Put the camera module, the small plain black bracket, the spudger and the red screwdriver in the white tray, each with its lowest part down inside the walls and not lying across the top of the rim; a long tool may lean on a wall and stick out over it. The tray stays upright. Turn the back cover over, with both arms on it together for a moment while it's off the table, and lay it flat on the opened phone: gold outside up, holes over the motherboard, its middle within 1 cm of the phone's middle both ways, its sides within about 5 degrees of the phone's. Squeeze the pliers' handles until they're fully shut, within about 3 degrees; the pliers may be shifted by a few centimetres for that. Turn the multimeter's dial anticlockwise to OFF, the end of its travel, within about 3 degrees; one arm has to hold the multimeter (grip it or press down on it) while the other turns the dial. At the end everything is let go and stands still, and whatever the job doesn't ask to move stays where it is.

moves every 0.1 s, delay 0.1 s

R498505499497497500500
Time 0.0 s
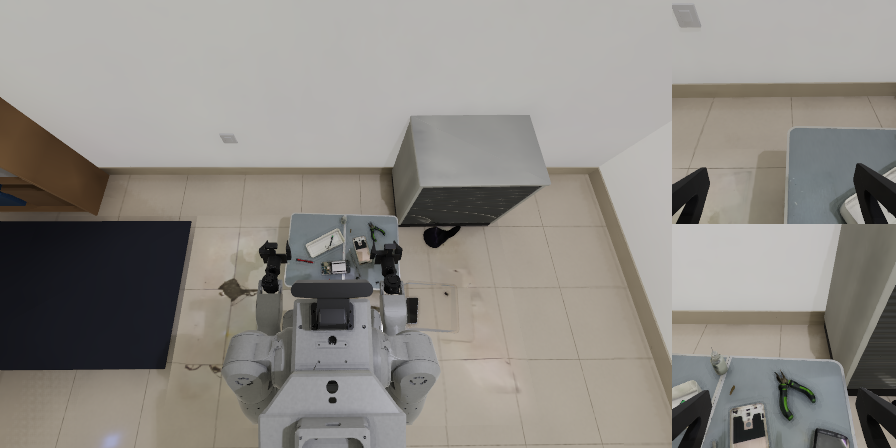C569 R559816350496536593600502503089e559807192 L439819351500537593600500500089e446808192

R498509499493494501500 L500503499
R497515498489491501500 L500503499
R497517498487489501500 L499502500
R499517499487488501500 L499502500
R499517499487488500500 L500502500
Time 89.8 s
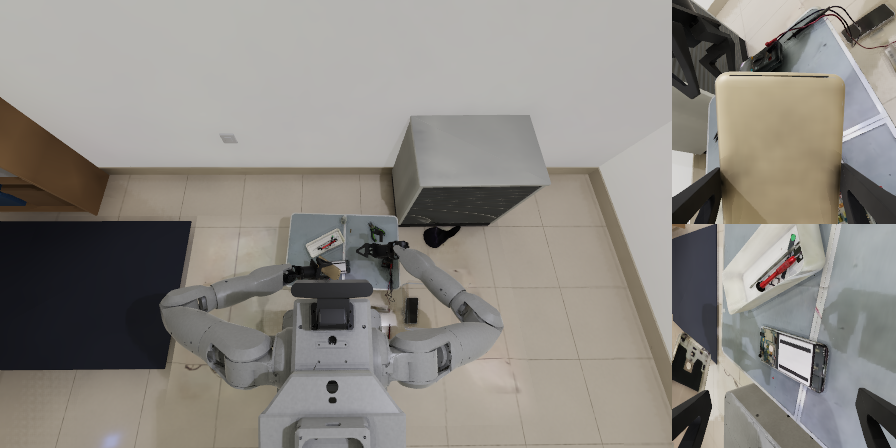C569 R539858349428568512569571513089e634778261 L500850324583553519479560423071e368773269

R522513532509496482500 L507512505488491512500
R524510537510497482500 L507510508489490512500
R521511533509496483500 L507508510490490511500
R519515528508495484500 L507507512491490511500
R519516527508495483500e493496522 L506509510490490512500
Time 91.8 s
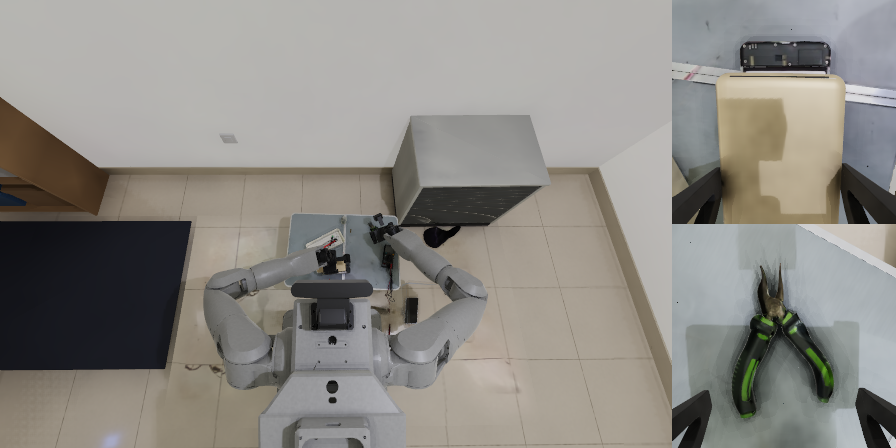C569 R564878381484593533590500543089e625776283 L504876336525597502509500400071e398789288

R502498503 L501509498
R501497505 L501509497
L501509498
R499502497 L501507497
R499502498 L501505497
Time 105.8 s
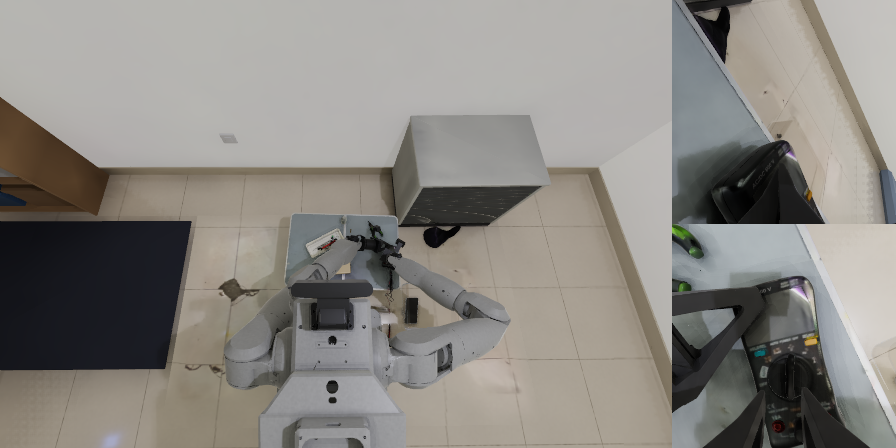C569 R575875348506594535588512453022e639772260 L579879363594534502530419450000e474797291

L496508498
L496509498
L496509499
L497508499
L498507499
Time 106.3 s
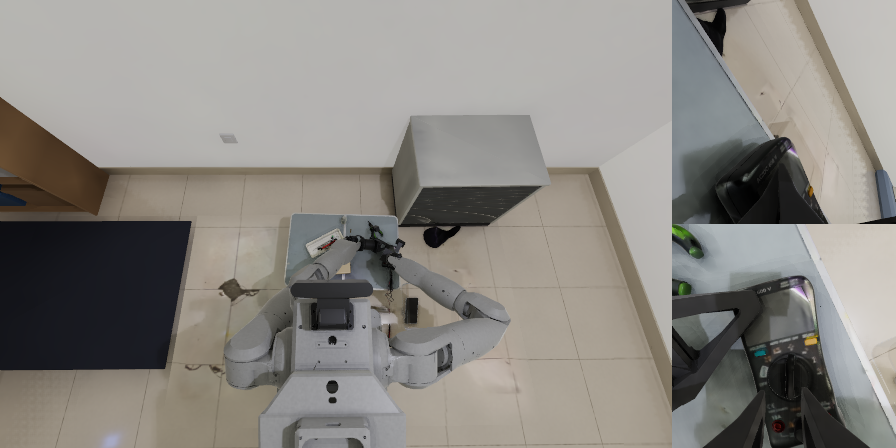C569 R575875348506594535588512453022e639772260 L578879363595531502528418450000e476797291

L498507498
L498507498
L497507499
L497507498
L498506498
R501501500 L498506499
R502503500 L497506498
R503506501 L497506498
R503508501 L497506498
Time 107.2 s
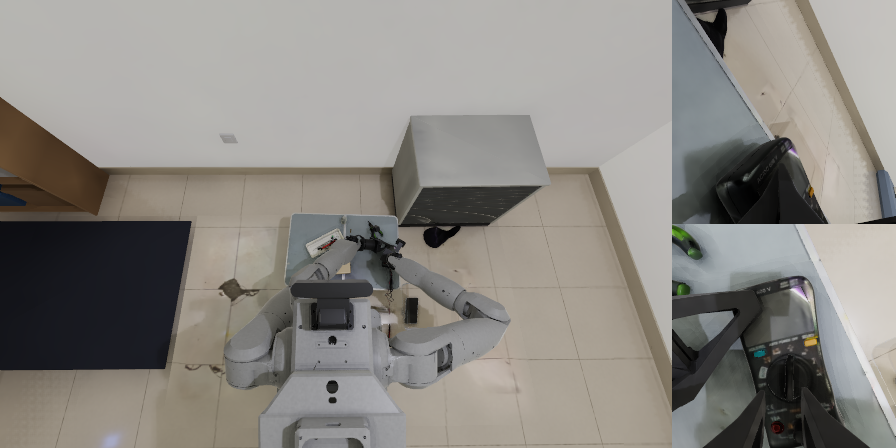C569 R576876348506594535587512453022e639772261 L579879363595532502529418450000e476797291

R502506500 L497506498
R499506499 L497506498
R497507499e498500506 L497505498
R498507499e499499507 L497505498
R499504502 L498505498
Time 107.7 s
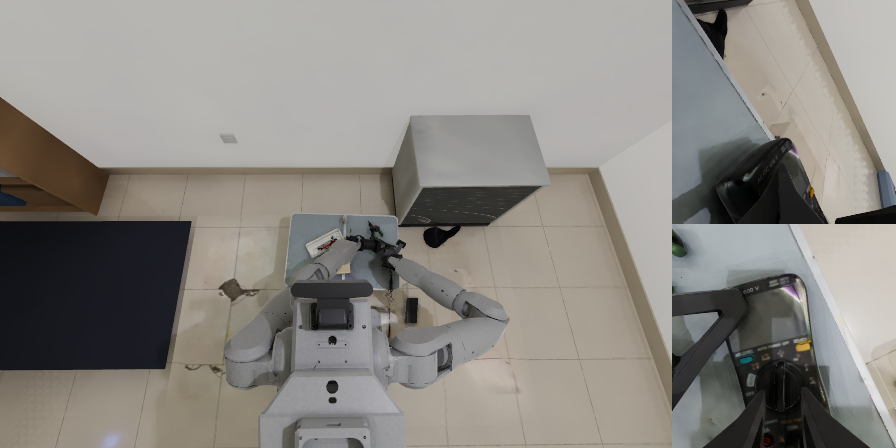C569 R577880345506594533588511453022e638773261 L579879363595532502528418450000e476797291

R500501506 L497505498
R499502505 L497505498
R499504501 L497505498
R499505500 L497506498
R500500500 L497506498
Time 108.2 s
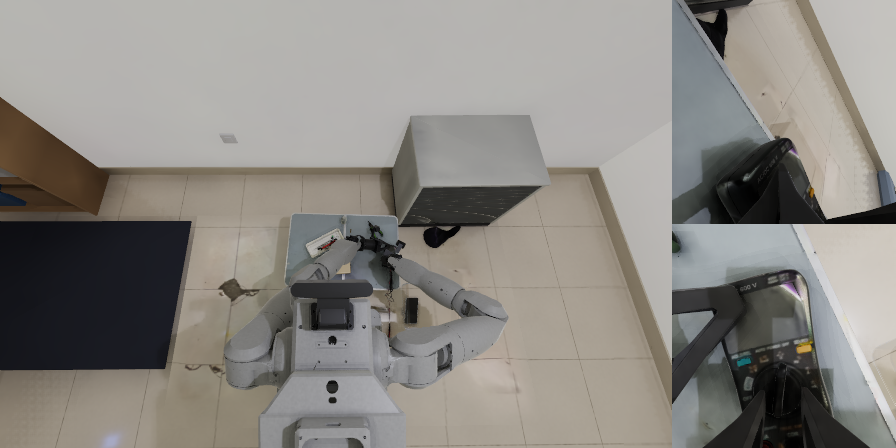C569 R577880348506594534587512453022e638773262 L579879363595532502529418450000e476797291

R500500500 L497505498
L497505498
L497505498
R500501500 L497505498
R500502500 L497505498
R500501501500500500484 L497505498
R500501501500500500484 L497505498
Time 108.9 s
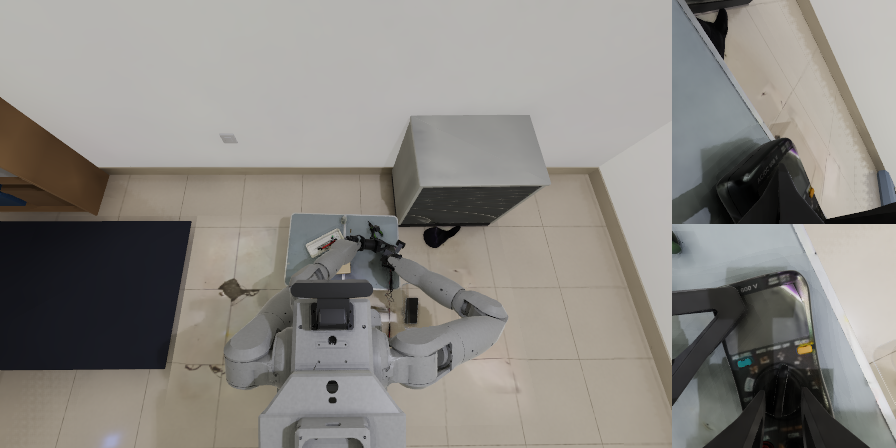C569 R577880348507594534587511452016e638773262 L579879363595532502529418450000e476796291

R498500501500500501491 L497505498
R500499500 L497505498
R500499499 L497505498
L497505498
R499501499500499499506 L497505498
R500501499 L498505498
L498504498
L498504498
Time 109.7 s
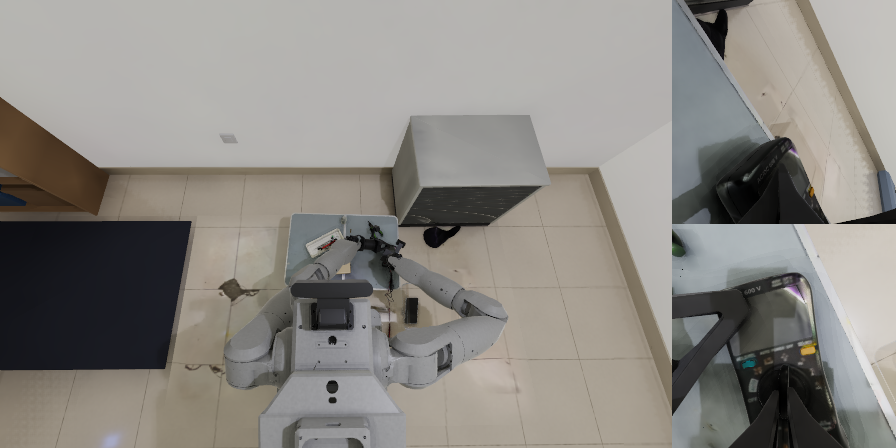C569 R576880348505594535587512453006e638773262 L579879363595532503529418450000e476796291

L497505498
L498505498
L498505498
L498505498
L497505498
L498504498
R501500500500493499500 L498504498
R500501500499486498500 L497505498
R499501498498483498500 L498505498
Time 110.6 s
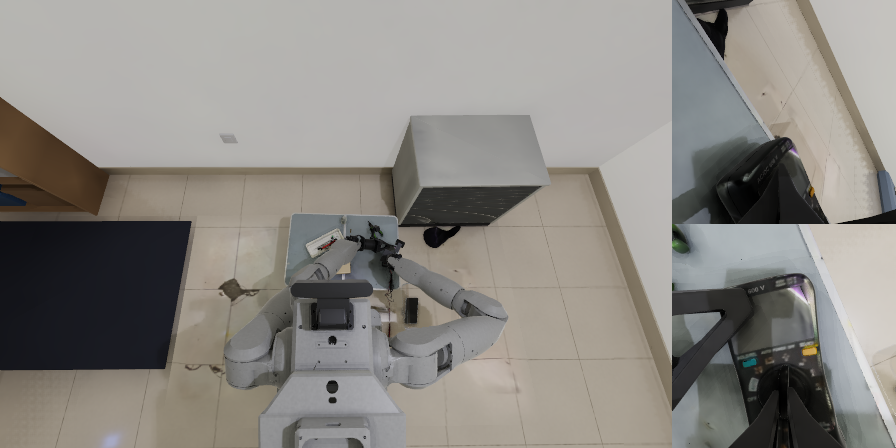C569 R576880348505593535592510462006e638772263 L579879363595532502529418450000e476796291

R500501499499483498500 L498504498
R501500500499483498500 L498504498
R500500500499483498500 L497505498
R501500500499483497500 L498505498
R501501499499483497500 L498504498
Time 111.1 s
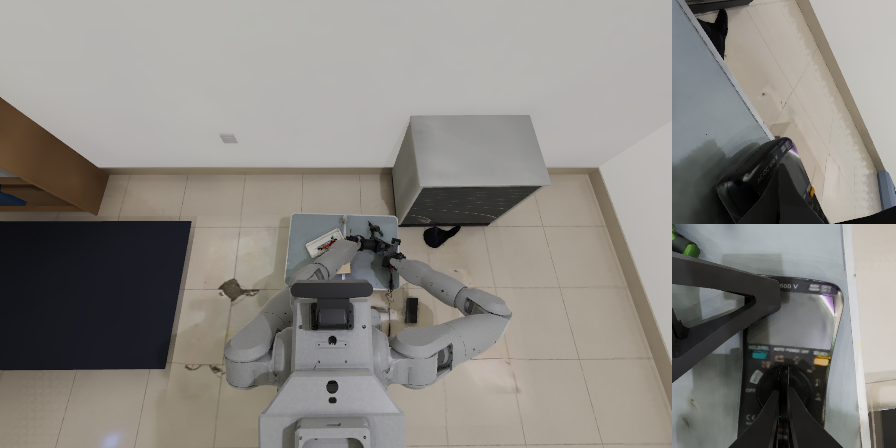C569 R576880348499594535599505491006e640769264 L579879363595532503529418450000e476796291

R501501499499483498500 L498504498
R500500500499483498500 L498505498
R501501499500483498500 L497505498
R502501499500483498500 L497505498
R501500500499483500500 L498505498
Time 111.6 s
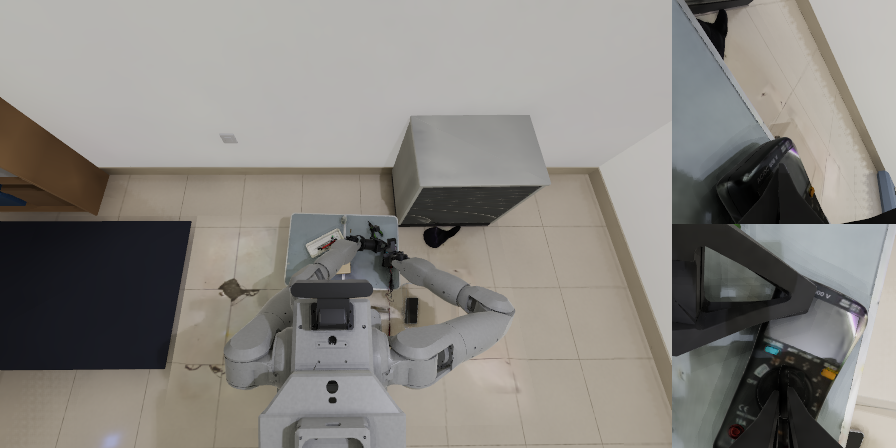C569 R576880348492594534598500522006e641766266 L579879363595532503529418450000e476796291

R502500500499483500500 L498504498
R502500500499483500500e503496500 L498504498
R502500500499483500500e502497500 L497505498
R502503497499484500500 L498505498
R502501499499484501500 L498504498
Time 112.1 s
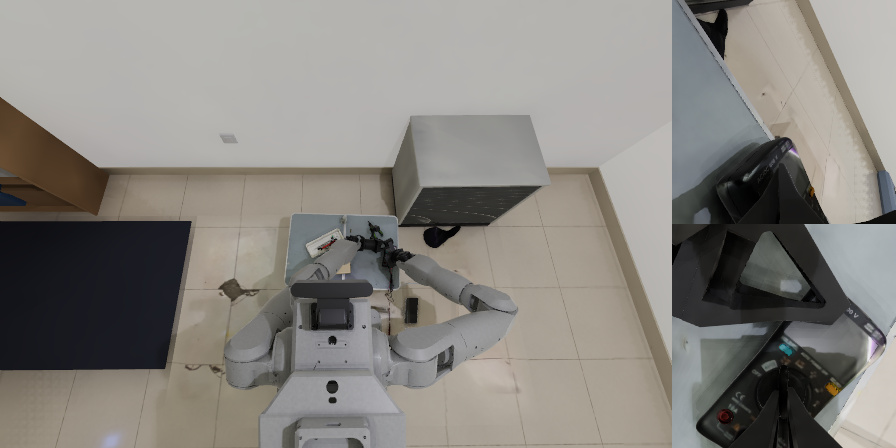C569 R577880348483594530586500550006e643763267 L579879363595532503529418450000e476796291

R502501498499483500500 L498504498
R503500500499483500500 L498504498
R502500501499484500500 L497505498
R502500501499484501500 L497505498
R502500501500483500500 L498504498
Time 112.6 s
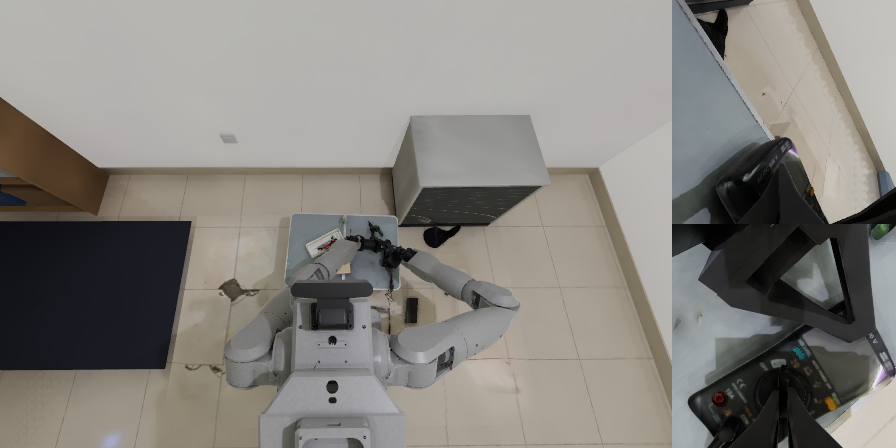C569 R577880349474594523567500574006e643760270 L579879363595532502529418450000e476796291

R502500501500483500500 L498504498
R502500501499484500500 L498505498
R502500501499484500500e498501503 L497505498
R502500501499483500500e498503502 L498504498
R502503498499483500500 L497505499
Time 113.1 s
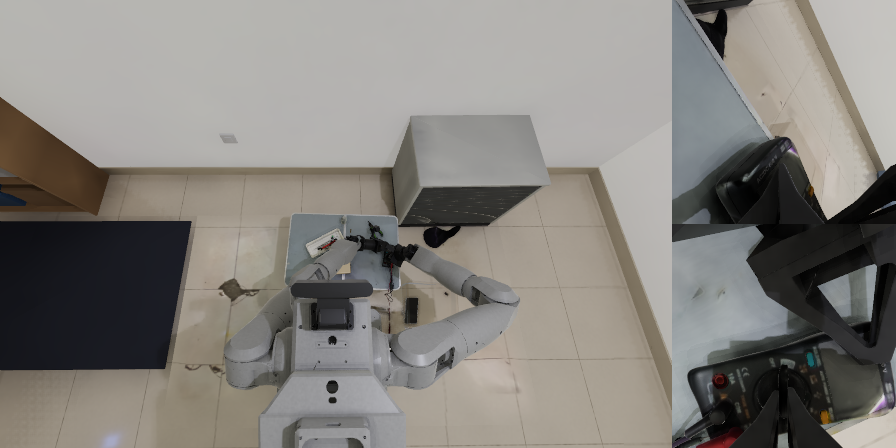C569 R577880349468594515541500591005e643759273 L579879363595532502529418450000e476796291

R501502499500487500500 L497505499
R503502499499490499500 L497504498
R502500500499493500500 L497504499
R502501501500494499500 L497505499
R501501501500497499500e499504497 L497505499
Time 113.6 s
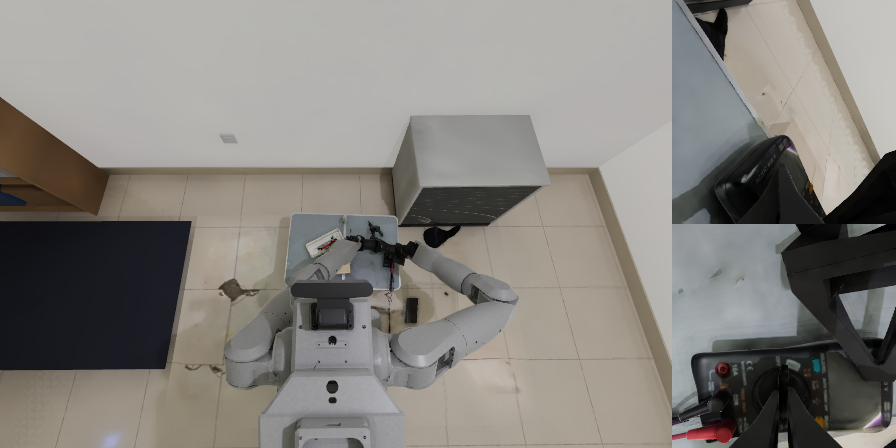C569 R577880349466594509525500597006e642759275 L579879363595532502528418450000e476797291

Re499505496 L497505499
R500503496 L497505499
R500502497 L497505499
L497505499
L497505499
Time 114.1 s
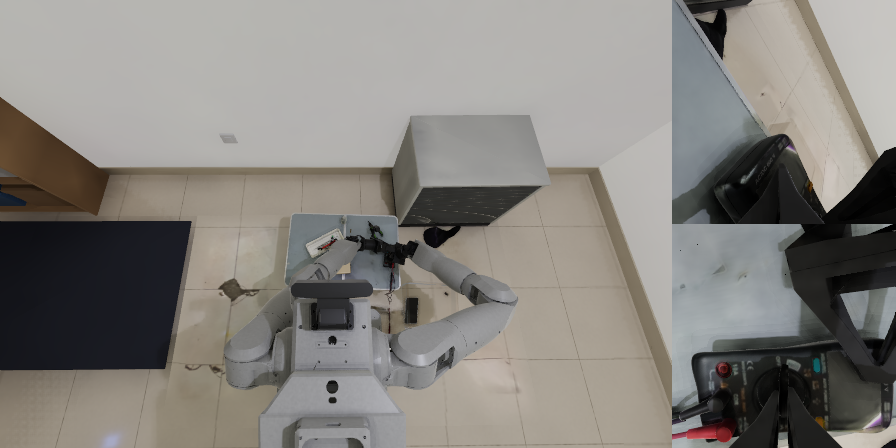C569 R578880349466594508523500597005e642759274 L579879363595531502528418450000e476796291

L497504499
L497505499
R500501499500496500500 L497505499
R500501499500492500500 L497504499
R500500500500492500500 L497504499
R500500501500494500500 L497505499
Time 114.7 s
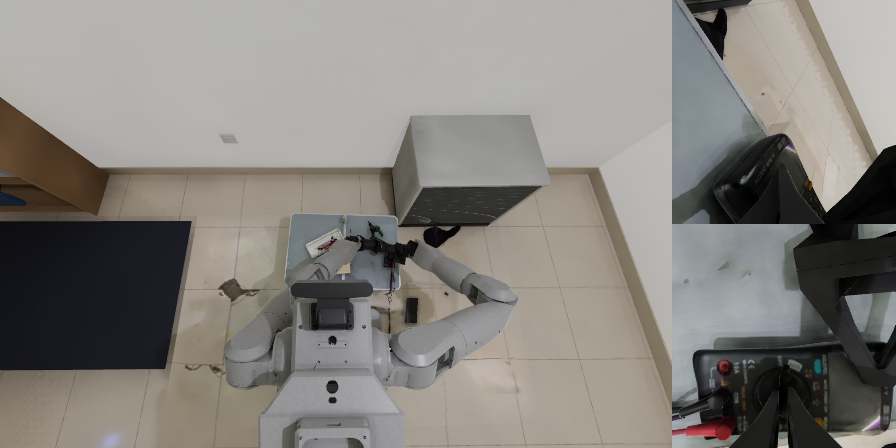C569 R578880349466594506517500599005e642759275 L579879363595532502529418450000e476796291

R499500500499496500500 L497505499
L497505499
L497505499
L497505499
L497504499
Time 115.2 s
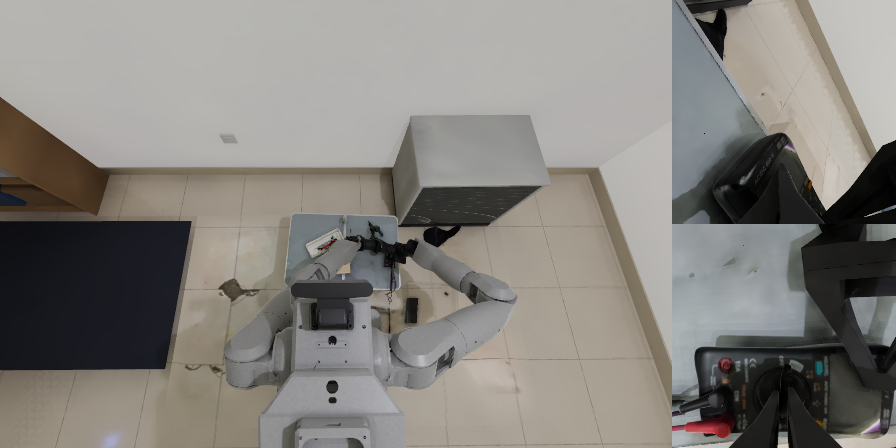C569 R578880349466594504514500599005e641759276 L579879363595531502528418450000e476796291

L497504499
L497505499
L497504499
L497504499
R500499500500500500509 L497504499
R500498500 L497505499
R500495500500500501514 L497505499
